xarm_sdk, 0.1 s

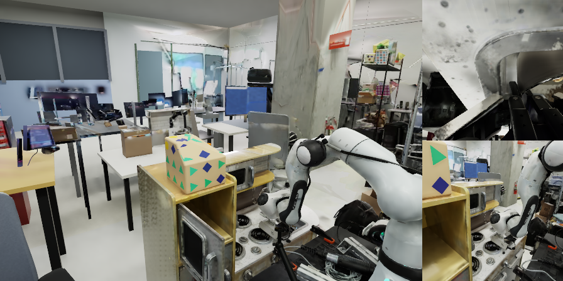R 570 -214 -10, -4 -63 -78, 100 -5 -1, 7. Camera -202 808 853, 81 -52 -26, -54 -84 0
arm.set_servo_cartesian([570.3, -213.8, -10.0, -179.4, 39.1, 87.8])
arm.set_gripper_position(71)

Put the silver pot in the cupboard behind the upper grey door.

arm.set_servo_cartesian([570.7, -211.9, 30.3, -179.8, 39.4, 87.1])
arm.set_gripper_position(0)
